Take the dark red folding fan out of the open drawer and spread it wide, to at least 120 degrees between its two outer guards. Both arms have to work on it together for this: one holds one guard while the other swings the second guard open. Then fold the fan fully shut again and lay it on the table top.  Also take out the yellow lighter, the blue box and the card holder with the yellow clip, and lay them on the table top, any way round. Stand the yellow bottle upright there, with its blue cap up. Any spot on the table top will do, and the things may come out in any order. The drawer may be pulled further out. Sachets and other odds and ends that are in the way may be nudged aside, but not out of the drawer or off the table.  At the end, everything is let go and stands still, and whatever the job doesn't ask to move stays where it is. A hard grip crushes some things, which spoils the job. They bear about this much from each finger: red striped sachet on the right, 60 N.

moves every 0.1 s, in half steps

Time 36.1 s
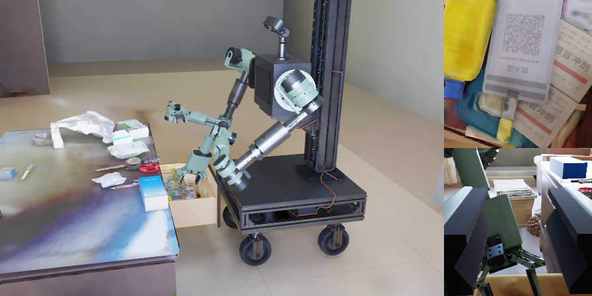C520 R446661774521500402402501479030e499689849 L455726732462586532590528533073e498660628 E500552

B499480499
B499480499
B499480500
B499480500
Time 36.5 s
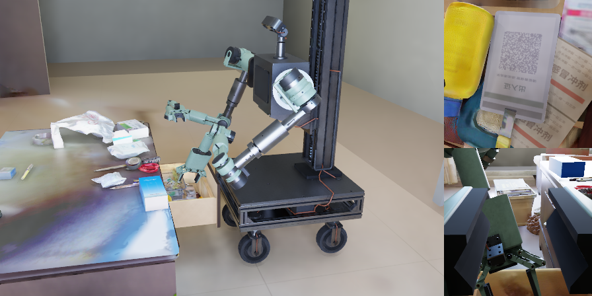C520 R445661779521500402402501479030e498689854 L454726737462586532590528533073e497660633 E500552

B499480500
B499485500
B499490499
B499494499
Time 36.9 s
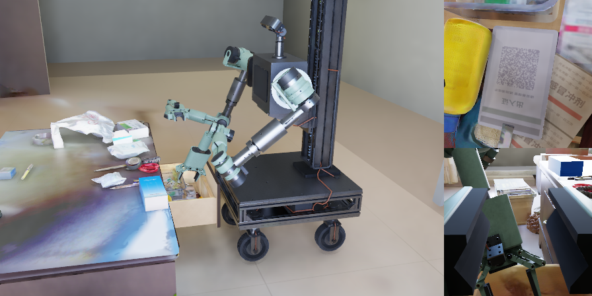C520 R445661782521500402402501479030e497689858 L453726741462586532590528533073e496660637 E500552

hold
hold
hold
hold
L494538509494508501482
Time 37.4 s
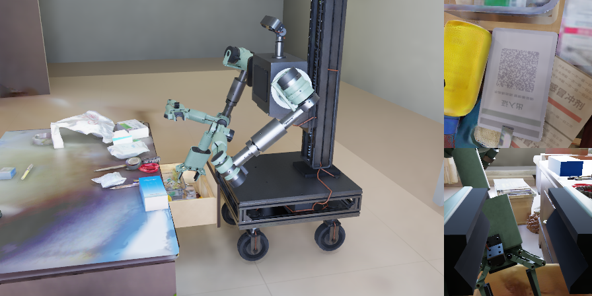C520 R445661783521500402402501479030e497689858 L453727741462587532590528532071e496660638 E500552

L486578517487516503482
L484588517485518503486
L484586517485518501500
L492548510492510500500
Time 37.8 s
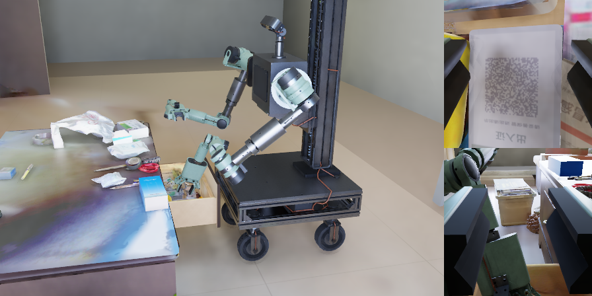C520 R445661783521500402402501479030e497689858 L450744744464589528593532518052e495660645 E500552

L499510506
hold
hold
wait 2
L498524508
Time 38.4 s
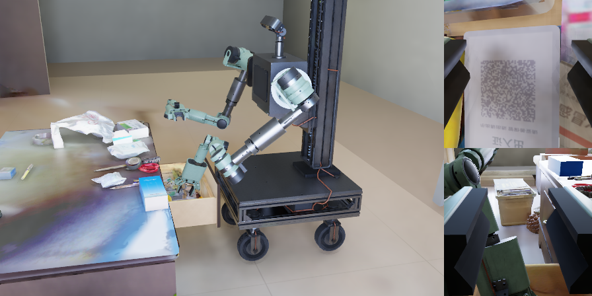C520 R445661783521500402402501479030e497689858 L449746745464589528593532517052e495660647 E500552

L495548513
L495544513
L495534513
L488516506
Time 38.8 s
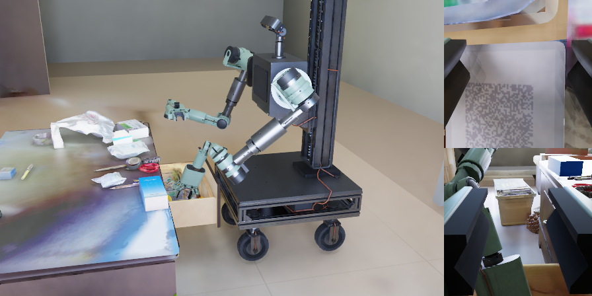C520 R445661783521500402402501479030e497689858 L447753748464589528593532517052e497662651 E500552

L484504498
L482500496
L482498496
L484488497
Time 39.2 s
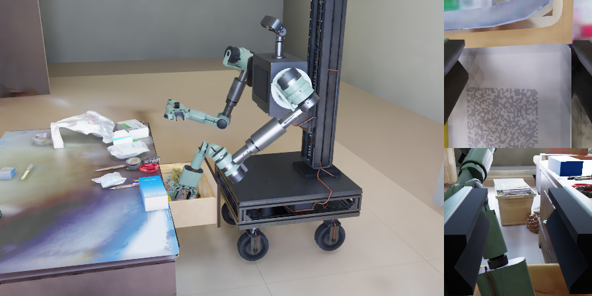C520 R445661783521500402402501479030e497689858 L445754748465589529593531517053e496662651 E500552

L486480497
L489478495
L489478495
L487478493
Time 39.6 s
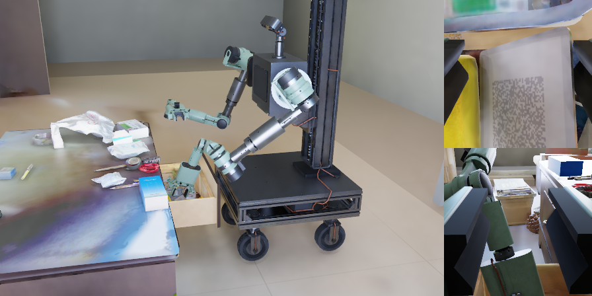C520 R445661783521500402402501479030e497689858 L442750747464589528593532517053e494659651 E500552

L485478493
L483482492
L483484492
L485490493
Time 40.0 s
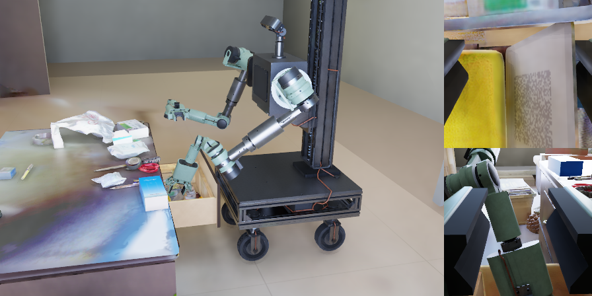C520 R445661783521500402402501479030e497689858 L439746745464589528593532517053e492657649 E500552

L487494495
L493498496500500500460
L497502497500500500460
L498502500500500500460
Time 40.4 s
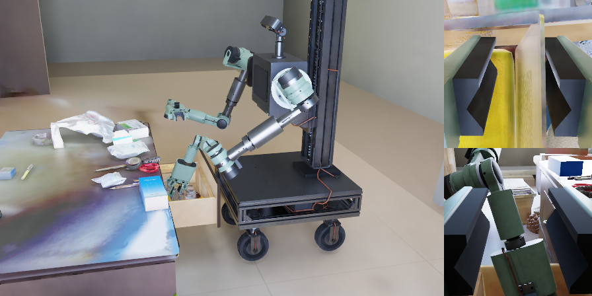C520 R445661783521500402402501479030e497689858 L437745745464589528593532517014e492656649 E500552

L500502500500500500477
L500502500
L500504498
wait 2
L516464493
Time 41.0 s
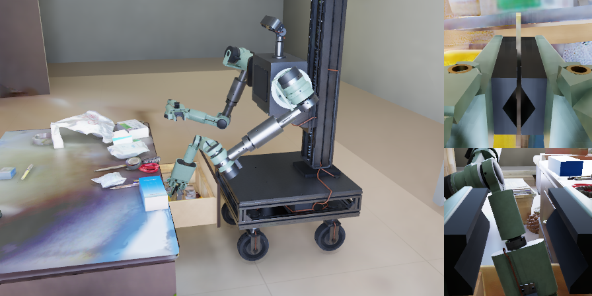C520 R445661783521500402402501479030e497689858 L437745745464589528593532517002e492656649 E500552

L530428486
L533418483
L533418483
L533418483
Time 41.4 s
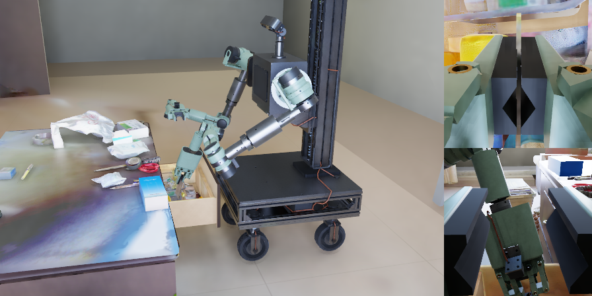C520 R445661783521500402402501479030e497689858 L446727741464589528593532517002e489651642 E500552

L533418481
L517454489
L503490497
hold
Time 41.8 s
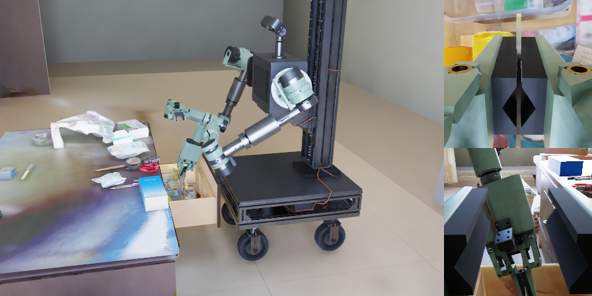C520 R445661783521500402402501479030e497689858 L448718740464589528593533517002e487648638 E500552

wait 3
L504458464501496496499
L506416428502494492499
L502402416500492492499
L504404417500492492499
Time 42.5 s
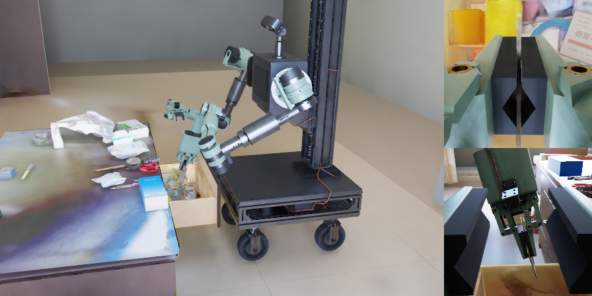C520 R445661783521500402402501479030e498689858 L450702725468591527594527521002e485640627 E500552

L504404419502492492499e499460438
L504402415502492492499e503462441
L507406413502492490499
L505408411500492490499
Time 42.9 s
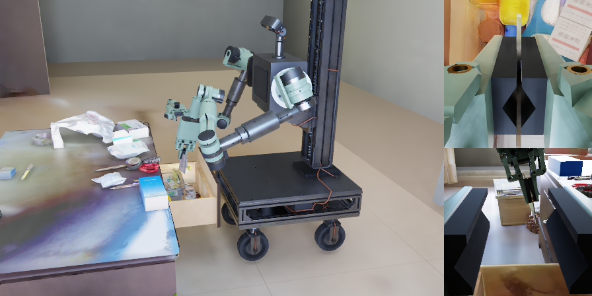C520 R445661783521500402402501479030e498689859 L452682707473593526594519528002e485631614 E500552

L502414406500492492499
L502420400502492492499e523468435
L503432392501498496499e537480426
L504440388500504500499
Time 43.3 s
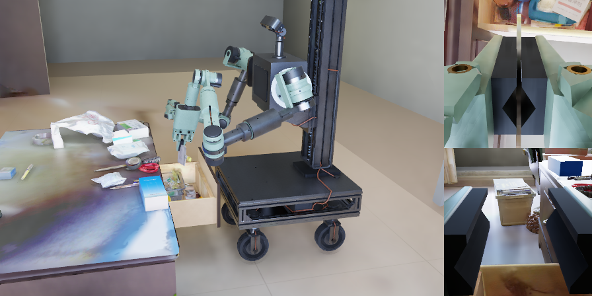C520 R445661783521500402402501479030e498689859 L452665685476594526594515529002e491623598 E500552

L502454382500508502499
L500462377501510504499
L501474373501508504499e581504420
L500482371499508504499e583510428
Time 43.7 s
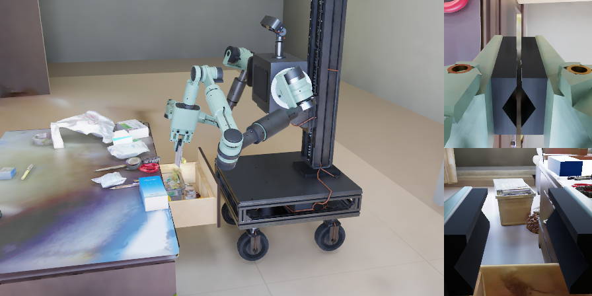C520 R445661783521500402402501479030e498689859 L453657659475593528596519521002e507620580 E500552

L502488371499510504499
L500488371501510506499
L499486373501508504499
L501488373499508504499e572498461
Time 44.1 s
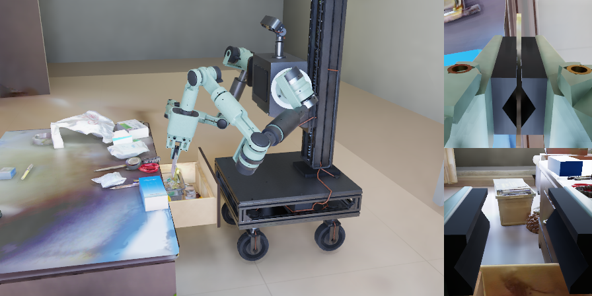C520 R445661783521500402402501479030e498689859 L452654631474592530597523512002e525619567 E500552

L501488373499510504499e564500469
L503488374501510504499
L501488373501510504499
L499490373501510504499
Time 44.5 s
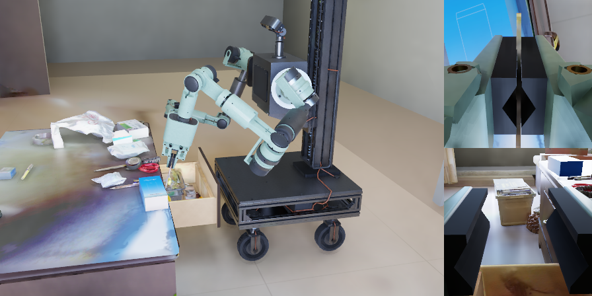C520 R445661783521500402402501479030e498689859 L452651603473590533596528502002e537618562 E500552

L488502387504510509499
L479516401507512516499e521520497
L472530424513514523499e526540502
L467538444520516531499
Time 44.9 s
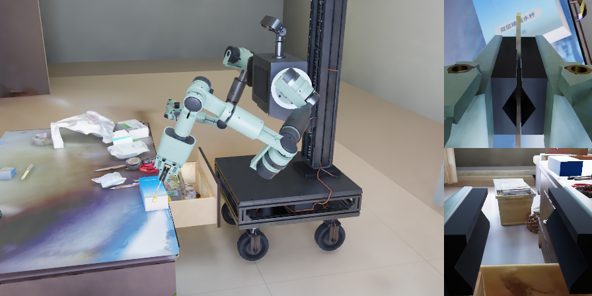C520 R445661783521500402402501479030e498689859 L448654585466585541592540495002e542620560 E500552

L465546453520516531499
L460552456520514531499
L461552463520514529499
L465552466519512525499
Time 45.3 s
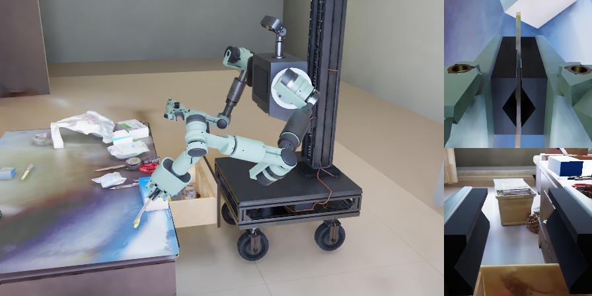C520 R445661783521500402402501479030e497689858 L439667574453566558577564491002e543630563 E500552

L475546482510506512499
L486542497
L496524499500500500517
L500506500500500500517
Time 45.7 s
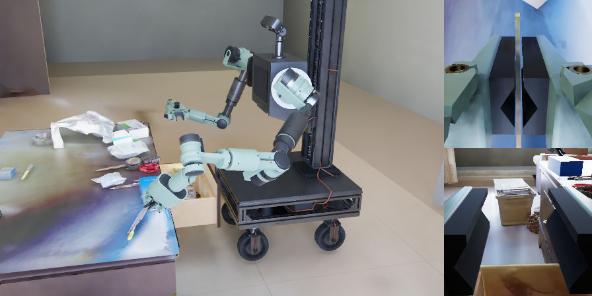C520 R445661783521500402402501479030e497689858 L436673573451562561574566492008e538633566 E500552

L500500500500500500515
L500500500500500500505
hold
hold
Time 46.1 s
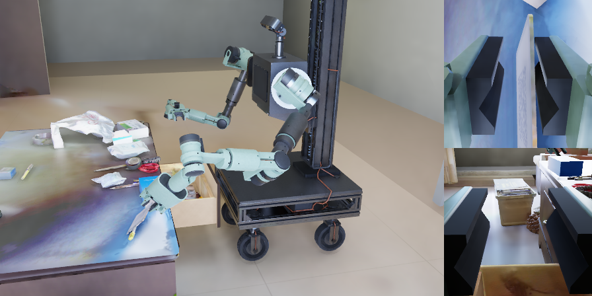C520 R445661783521500402402501479030e497689858 L436673573451562561574566492016e539633566 E500552

L520512492
L544526487
L561524483
L570516480
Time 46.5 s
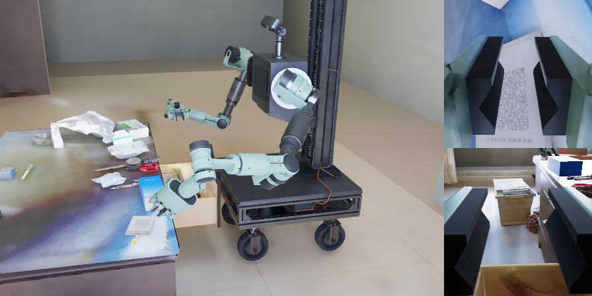C520 R445661783521500402402501479030e498689859 L445677570451562561574567492016e547635564 E500552

L561498513495492487500
L549484546489484475500
L538480568482482469500
L527478580480480463500
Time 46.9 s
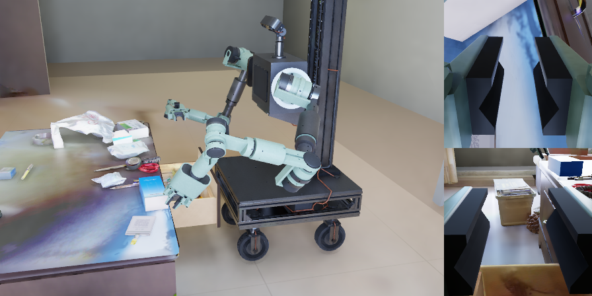C520 R445661783521500402402501479030e497689858 L455674578456574551585552497016e561632561 E500552

L521478582480480463500e475468490
L516478584481480465500e445474498
L512484593484482472534
L509488598487484477534
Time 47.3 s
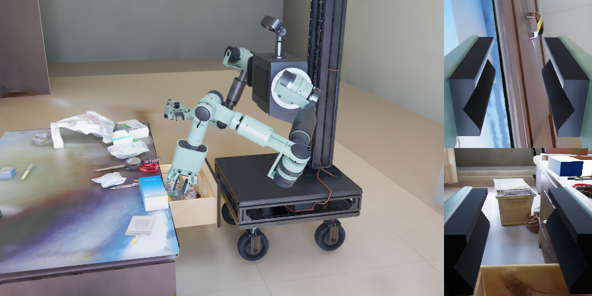C520 R445661783521500402402501479030e497689858 L460670601474591533597525509035e551626561 E500552

L502500611493490486524
L496510620497492495507
L497518622500492498500
L495520622500494498500e431550544
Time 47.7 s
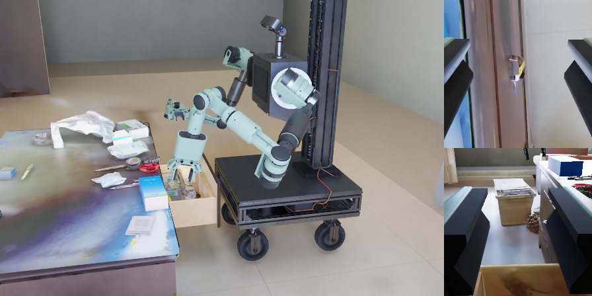C520 R445661783521500402402501479030e497689858 L460673626477593529597519516049e537630566 E500552

L495522622501492496500e420552556
L495520624500492498500
L495520622500492498500
L495522624500492498500
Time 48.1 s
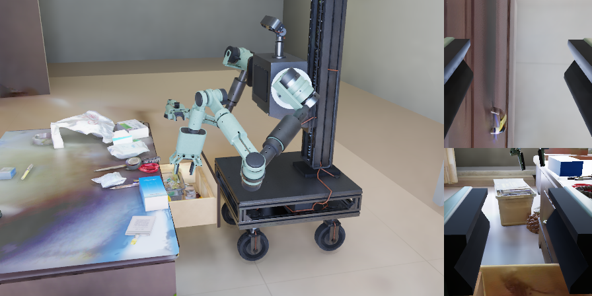C520 R445661783521500402402501479030e497689858 L459678652477593528596516525049e520640579 E500552

L493526623500492498500
L492530621500492498500e425546600
L488540618498492498500e435552607
L485548615499492496500
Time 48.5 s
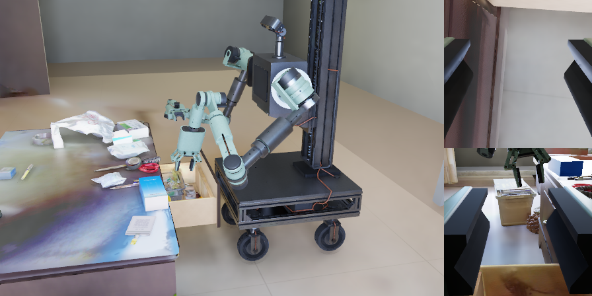C520 R445661783521500402402501479030e497689858 L456686678477594526594514531049e506649599 E500552

L481556604500498500526
L479562596500502502526
L475572587498502502519
L472576582497502503506e500542574
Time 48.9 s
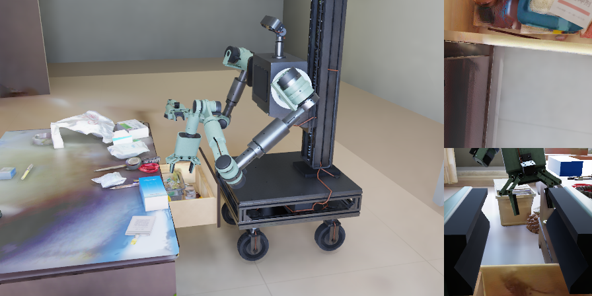C520 R445661783521500402402501479030e497689858 L450700698476594524594516531073e500656615 E500552

L471582576499502504500e508542567
L472586572500504502500
L470586569498504502500
L468584569
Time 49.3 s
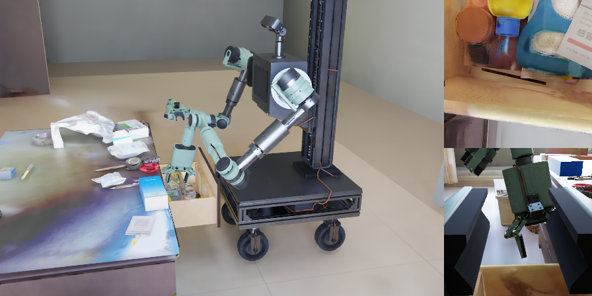C520 R445661783521500402402501479030e497689858 L444716711475594524594518529073e501662627 E500552

L468586569499502504500
L468586569
L483548539
L498508510
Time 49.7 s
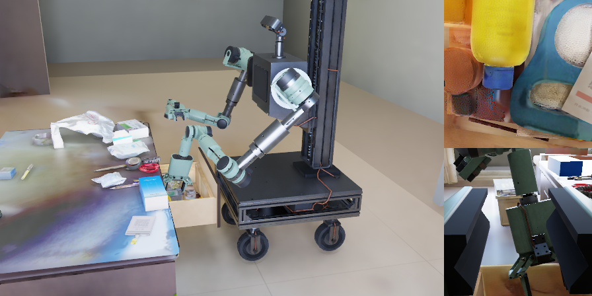C520 R445661783521500402402501479030e498689859 L439733724474594524594519528073e501666639 E500552

hold
hold
L484528497498506498500
L468554495499510496500
L466560495499508494500
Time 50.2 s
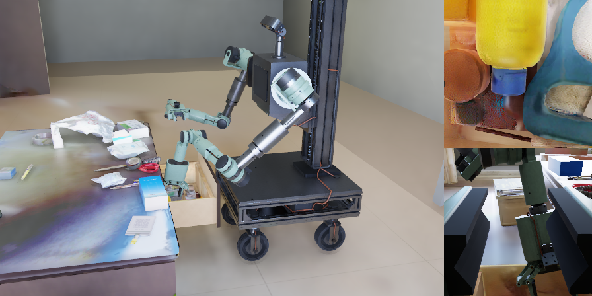C520 R445661783521500402402501479030e498689859 L435740723477594524596518523073e500665640 E500552

L469560499499508494500
L477550503
L486538507
L492536508
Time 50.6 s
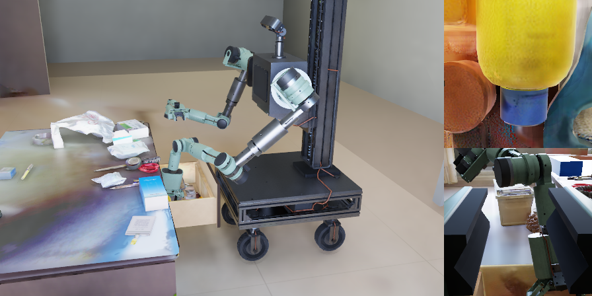C520 R445661783521500402402501479030e498689859 L430750723479595524597516521073e499664645 E500552

L494538509
L496520507
L499502504
L500500500502500500467
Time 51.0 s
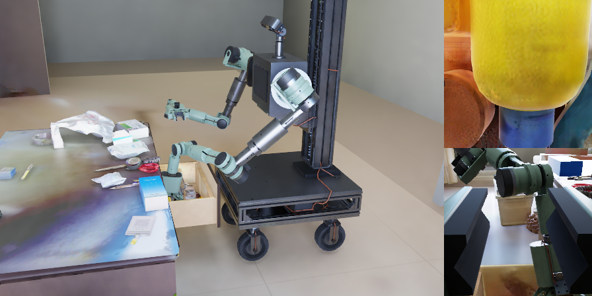C520 R445661783521500402402501479030e498689859 L429754724479595525597516521070e499665647 E500552

L500500500502500500467
L502500500500500498475
L498498498500500500488
L508468500500498500488
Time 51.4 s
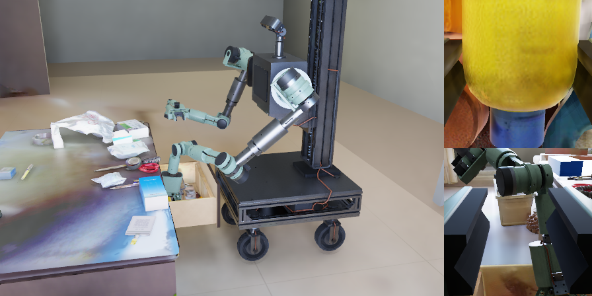C520 R445661783521500402402501479030e498689859 L431753725480595525597515520053e499664646 E500552

L514440501500498500489
L523428497
L533428489
L542428478
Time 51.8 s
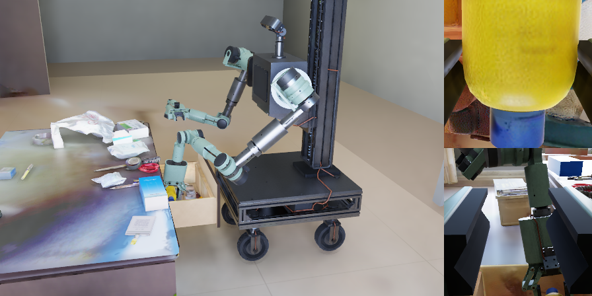C520 R445661783521500402402501479030e498689859 L437738723480595525597515521053e499663640 E500552

L549426472
L552426470
L552428470
L528460484
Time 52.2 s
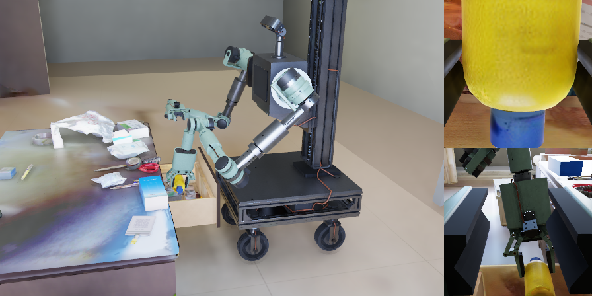C520 R445661783521500402402501479030e498689859 L447723718480595525597515520053e500662632 E500552

L505492495
hold
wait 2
L506456481485508505490
L512414464471516510490
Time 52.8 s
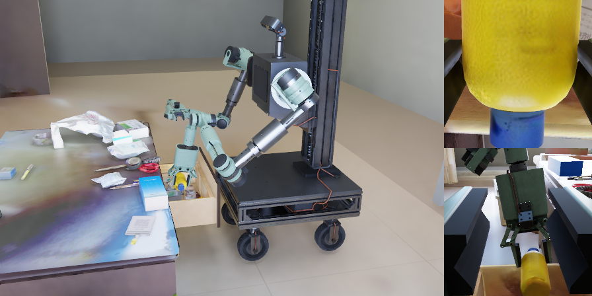C520 R445661783521500402402501479030e497689858 L449720715480596520597517517053e498661632 E500552

L509398461468518513490
L509400459467518511490
L511400461467518511490
L511398461466518513490
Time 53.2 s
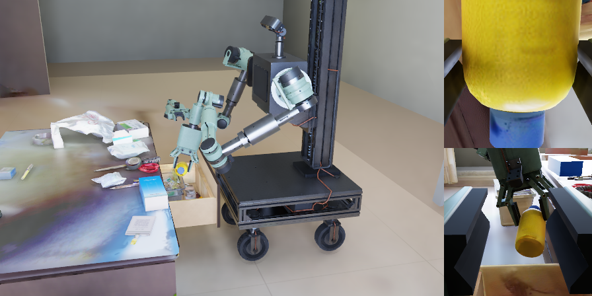C520 R445661783521500402402501479030e497689858 L452695705472596497596528496053e485645638 E500552

L509400459466518513490
L507400459467518511490
L499402451464520513490e471444537
L492406445462522514490e475442529
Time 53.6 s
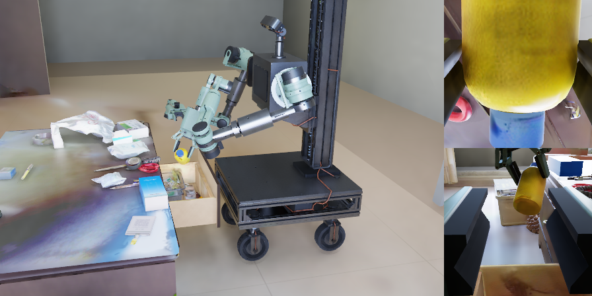C520 R445661783521500402402501479030e498689858 L453677696463590479592532477053e478634645 E500552

L483416437462520512490
L473422428462520512490
L460434421466516513490
L450446419469514512490
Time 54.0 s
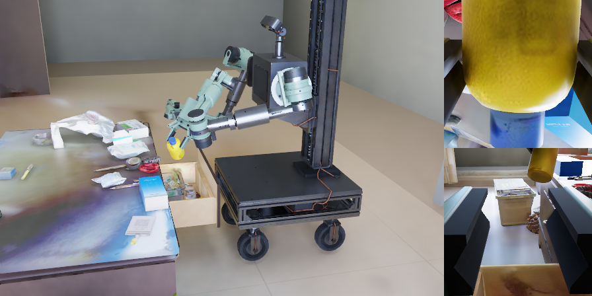C520 R445661783521500402402501479030e498689858 L446659679449577461582530452053e474619642 E500552

L443460416471514510490e497440432
L437470414473514510490e503446423
L433478413475512509490
L433484415477510509490
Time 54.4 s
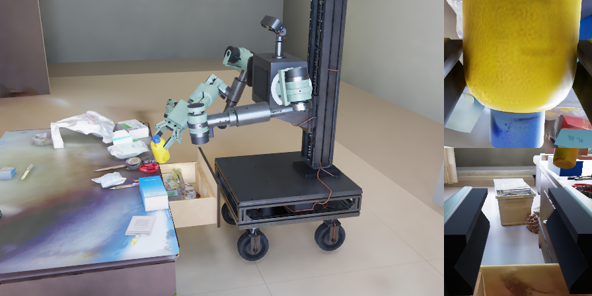C520 R445661783521500402402501479030e498689859 L432653661440564453575524438053e475609626 E500552

L433486415475512509490
L433486415475512509490
L431486415475510509490e528492430
L430486417475512509490e532498431
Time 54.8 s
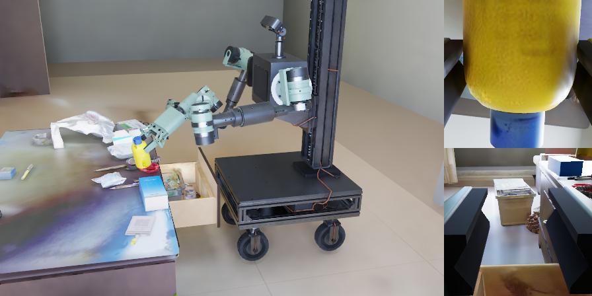C520 R445661783521500402402501479030e498689859 L417650644431551449566516427053e480605611 E500552

L432486417477512509490
L433486415478512507490
L433486415475512509490
L433486415475512509490e537500443
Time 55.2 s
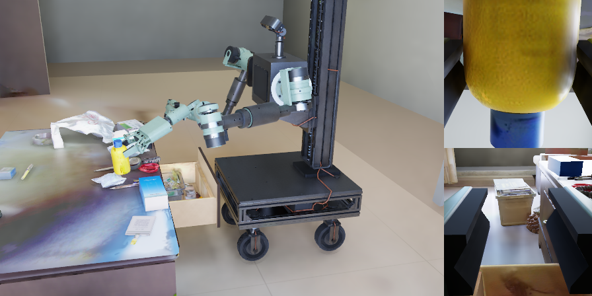C520 R445661783521500402402501479030e498689859 L401647626423537448558506418052e487603598 E500552

L437514423480510506490e535516454
L440538429484508507490
L450566448491504502490
L461584463
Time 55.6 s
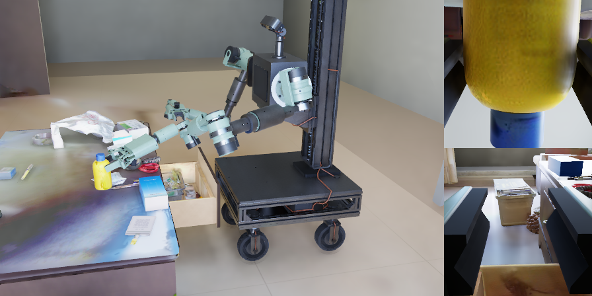C520 R445661783521500402402501479030e497689858 L390658612420529448554500416052e492607592 E500552

L480564481
L497540495
L500516500
L500504500
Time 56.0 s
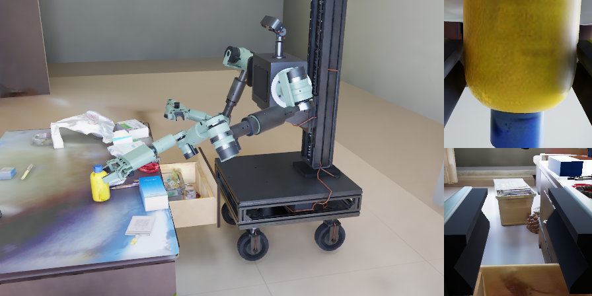C520 R445661783521500402402501479030e497689858 L388665611420530448554499416052e492611593 E500552

L500500500500500500524
L500500500500500500524
L500500500500500500520
L500500500500500500507
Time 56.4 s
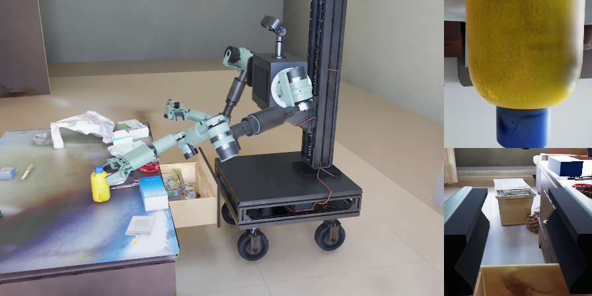C520 R445661783521500402402501479030e497689858 L388665611420529448554499416074e492611593 E500552

hold
hold
L531484519
L559470538
L565468547
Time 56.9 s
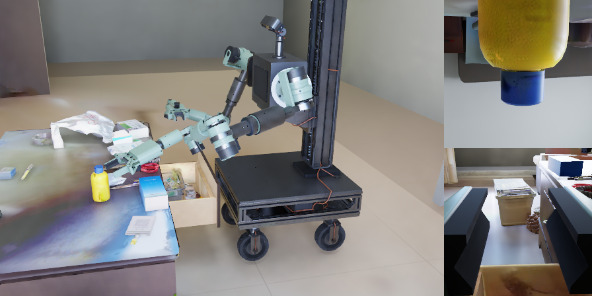C520 R445661783521500402402501479030e497689858 L394662615420529448554500416074e492611592 E500552

L565472549
L573486567514486491462
L582498584527470479462
L583506598532468476471
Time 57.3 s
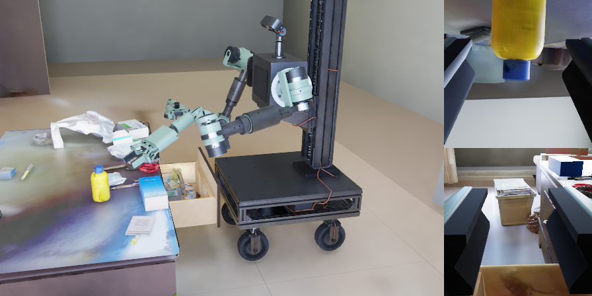C520 R445661783521500402402501479030e497689858 L413658631431544442566505425039e485613605 E500552

L582512600532470476490e457538603
L583514598532470474505e464542605
L584514601534468475500
L580516600532468476500
